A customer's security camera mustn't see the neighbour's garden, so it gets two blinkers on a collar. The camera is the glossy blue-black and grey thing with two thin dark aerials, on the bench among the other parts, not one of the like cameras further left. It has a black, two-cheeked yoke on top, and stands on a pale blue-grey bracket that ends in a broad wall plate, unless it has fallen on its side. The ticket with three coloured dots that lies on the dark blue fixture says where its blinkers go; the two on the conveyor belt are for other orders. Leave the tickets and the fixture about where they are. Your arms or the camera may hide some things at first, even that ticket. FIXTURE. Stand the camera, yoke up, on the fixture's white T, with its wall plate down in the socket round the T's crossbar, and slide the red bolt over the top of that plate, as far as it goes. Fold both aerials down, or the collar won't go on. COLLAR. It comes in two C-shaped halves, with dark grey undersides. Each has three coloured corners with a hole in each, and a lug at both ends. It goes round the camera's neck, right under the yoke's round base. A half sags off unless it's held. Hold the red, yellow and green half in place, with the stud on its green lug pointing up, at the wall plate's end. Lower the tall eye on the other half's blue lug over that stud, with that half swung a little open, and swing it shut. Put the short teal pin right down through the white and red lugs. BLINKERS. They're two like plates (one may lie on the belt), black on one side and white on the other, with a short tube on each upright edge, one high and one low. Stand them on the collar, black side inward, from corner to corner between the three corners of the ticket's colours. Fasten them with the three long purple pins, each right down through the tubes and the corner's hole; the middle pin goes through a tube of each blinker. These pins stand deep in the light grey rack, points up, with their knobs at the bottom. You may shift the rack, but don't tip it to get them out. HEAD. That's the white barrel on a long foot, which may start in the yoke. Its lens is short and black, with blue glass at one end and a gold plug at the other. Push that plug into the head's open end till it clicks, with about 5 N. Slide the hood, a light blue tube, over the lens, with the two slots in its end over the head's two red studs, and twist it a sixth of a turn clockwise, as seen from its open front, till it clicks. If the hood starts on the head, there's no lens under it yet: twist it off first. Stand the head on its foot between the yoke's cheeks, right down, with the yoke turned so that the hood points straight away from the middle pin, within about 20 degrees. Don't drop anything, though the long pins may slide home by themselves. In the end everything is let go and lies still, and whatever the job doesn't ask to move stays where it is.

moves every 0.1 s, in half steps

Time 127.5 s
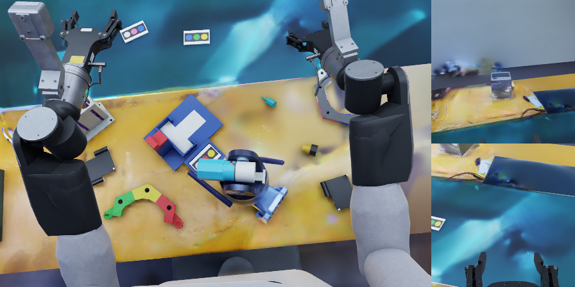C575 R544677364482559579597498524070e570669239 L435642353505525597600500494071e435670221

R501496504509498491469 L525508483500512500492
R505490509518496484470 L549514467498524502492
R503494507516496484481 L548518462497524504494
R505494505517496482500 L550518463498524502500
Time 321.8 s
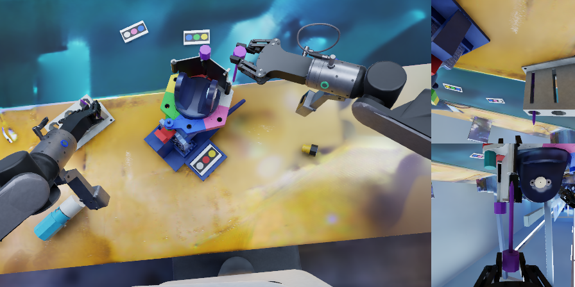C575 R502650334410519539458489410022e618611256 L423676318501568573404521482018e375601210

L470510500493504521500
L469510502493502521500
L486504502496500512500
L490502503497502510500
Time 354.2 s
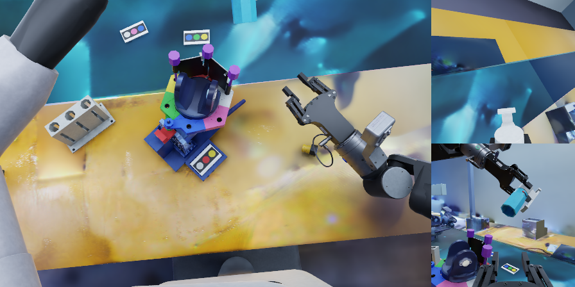C575 R531658322433482572573505568033e624618240 L508633368562563546578447467043e418602274

R514524498491504509500 L542532492495500493490e525542508
R514520500490504511500 L536534487495500495490e521548505
R520520505484506516500 L545542484493498491490
R521524505482506516500 L558554476493498491490
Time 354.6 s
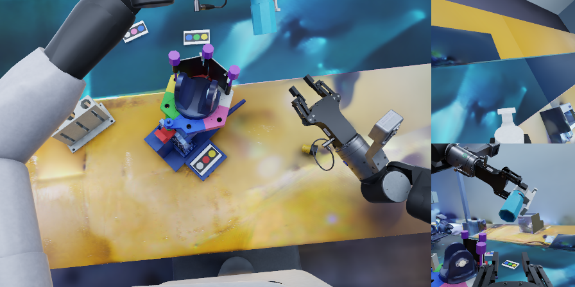C575 R535661323438482577574518564033e623620240 L517640366565562545576442470043e423609276

R514516502491504509500e500512488 L537538483497500495490
R512516502489502508500e502510486 L535540481494500497490
R517520507482504514500 L543544482495498493490e525548497
R519518507482504514500 L556556474493500493490e531558496
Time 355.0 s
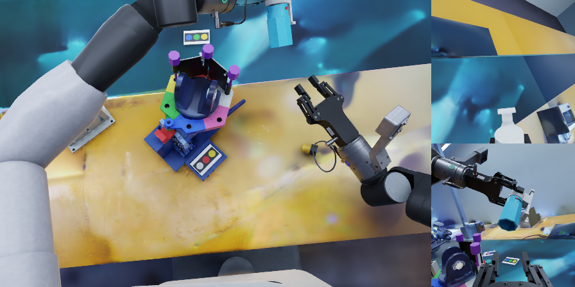C575 R538664325442485580574532559033e623621238 L525648362567561544574439472043e426616276

R512508504489502508500 L539538479493500493490
R510506503489502506500 L533530484497500495490
R511506506487502508500 L530530490497498495490
R509504505489502508500 L535536483495500495490
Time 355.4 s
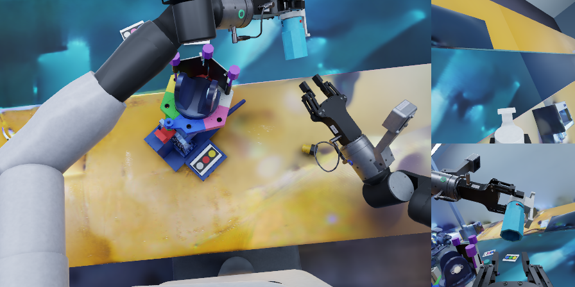C575 R541665326445488583573541555033e624620238 L532653360569559542572435475042e430621275

R507502505491502507500 L528532486
R505502505491500505500 L522526489496500497490
R506502503493500503500e504500486 L520520491
R504500503495500503500e502504488 L511516494
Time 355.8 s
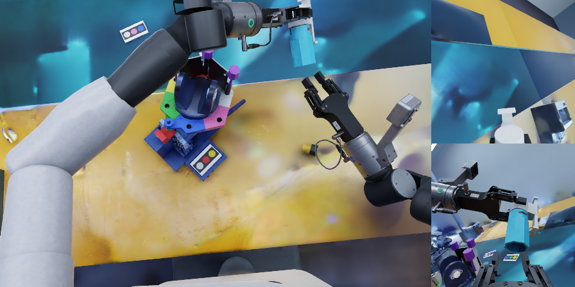C575 R542665328446490583571547552033e624619236 L536657358569559541571434476042e432623275

R508508501491500507500 L507510495
R510508503487502508500 L502506498
R511504506487502508500 L502504498
R509502505487500508500 L500504498
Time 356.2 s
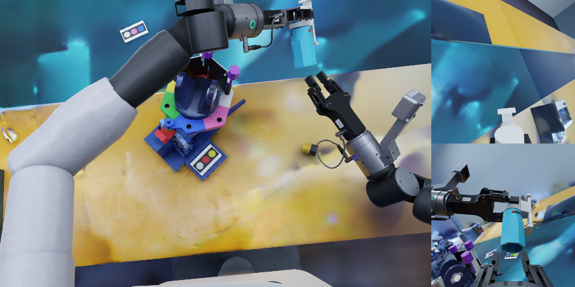C575 R544666329447494585569556546034e625618235 L536658358570559541571433476042e433624275

R509504507489500506500 L500504498
R506500503 L500504498
hold
hold
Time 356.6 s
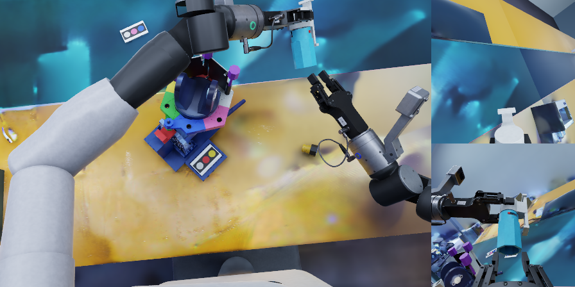C575 R545666330448496585567559544034e625617235 L537658358570559541571433476042e433624275

hold
hold
R495500505500500502528
R492502511502500502528
R487500522502500502518
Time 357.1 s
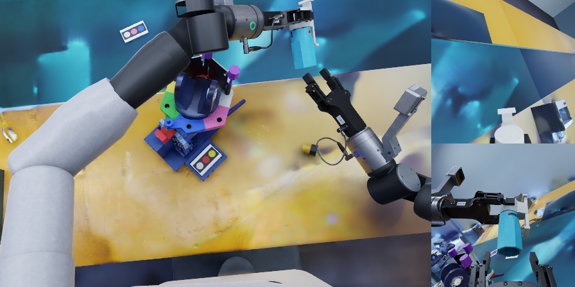C575 R544666330448495585567559545058e625618236 L537658357570559541571433476042e433624275

R484500530
R489498521
R490498517
R489500519
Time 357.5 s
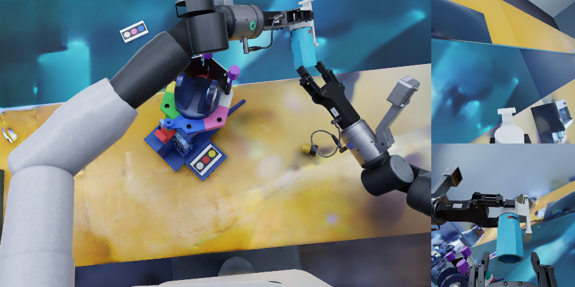C575 R541666335448495585567560545061e623621238 L537658357570559541571433476042e433624275

R489498519
R494498513
R494500513
R494500513
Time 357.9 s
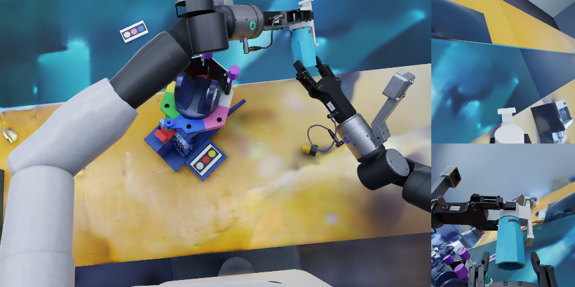C575 R540666338448495585567560545061e622623239 L537658357570559541571433476042e433624275

R492500513
R492500513
R494500511
R497500506
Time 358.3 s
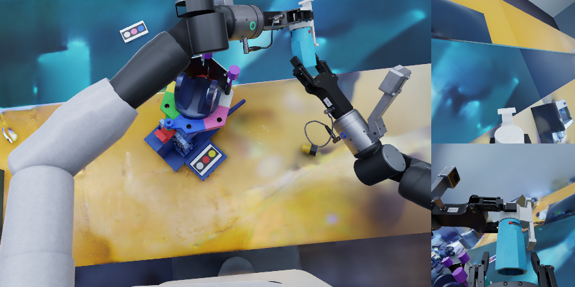C575 R538666340448495585566560545061e622624240 L537658357570559541571433476042e433624275

hold
hold
hold
R500500502500500500460
R502500502500500500460
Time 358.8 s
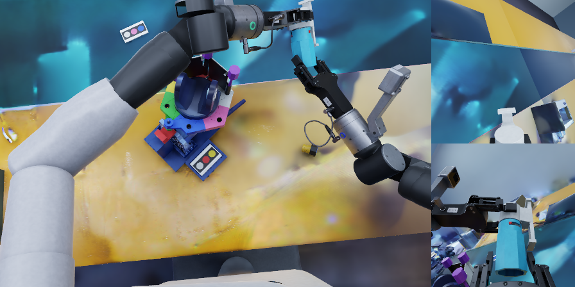C575 R538666340448495585567560545046e622624240 L537658358570559541571433476042e433624275

R502500500500500500460
R500500500500500500460
R500500500500500500460
R500500500500500500460
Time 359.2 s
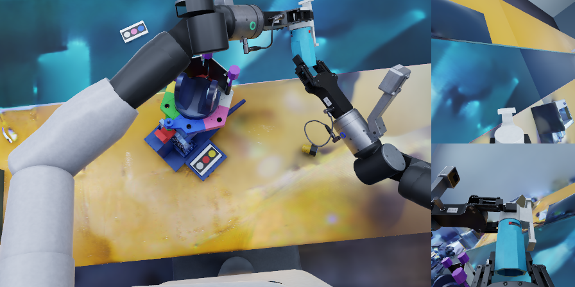C575 R538666340447495585566560545042e622624240 L537658358570559541571433476042e433624275

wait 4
R500500500504508486490
R502500500506514473490
R500500500504516470490
R502500498507516469490
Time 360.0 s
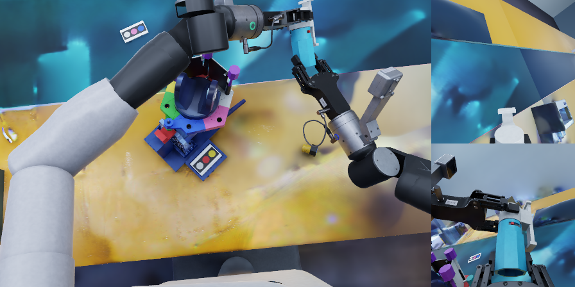C575 R538666340454500589579546541042e622624241 L536658358570559541571433476042e433624275

R502500498507518469490
R500500500504518470490
R498500500504516470490
R500500500507516469490
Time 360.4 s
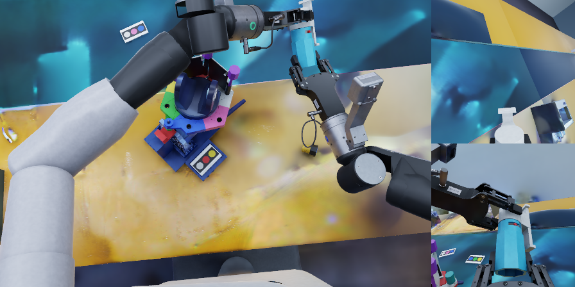C575 R539666340468505595593520530042e620625243 L537658357570559541571433476042e433624275

R500500500507516469490
R498502500504516470490
R498500500504516470490
R498500498507516469490
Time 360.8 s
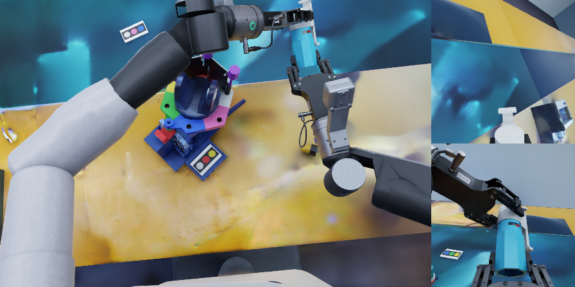C575 R539666341481507598598495519042e618629245 L537658357570559541571433476042e433624275

R500500498507518469490
R500502500506518471490e477538507
R498500500506516471490e475540503
R500502498504516470490
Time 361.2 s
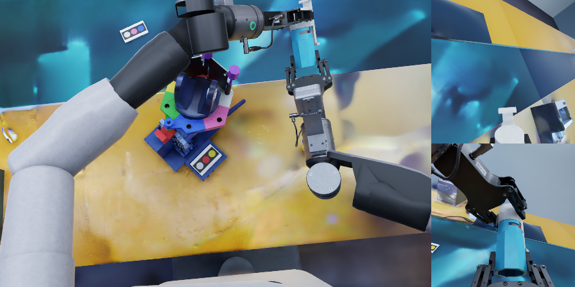C575 R539666340495505600596472506042e613635247 L537658357570559541570433476042e433624275

R500502500503510482490
hold
hold
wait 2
R503504492
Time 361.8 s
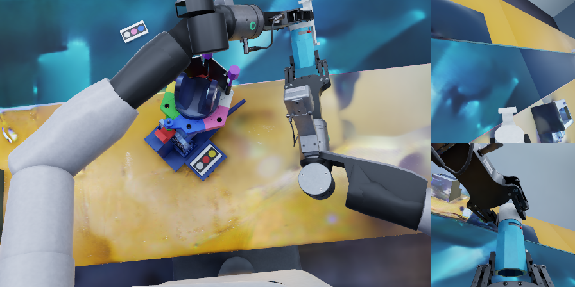C575 R539666340498504600594467503042e612637248 L537658357570559541571433476042e433624275

R504506484
R506512475
R508516471e507512469
R510526461498500502490e508516459
